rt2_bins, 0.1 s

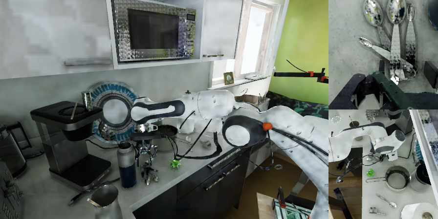R 716 -34 19, -20 31 -93, 84 54 0, 61. Camera 331 525 586, 41 -84 -36, -90 -43 -1

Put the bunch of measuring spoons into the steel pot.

0 128 128 128 128 128 128 74
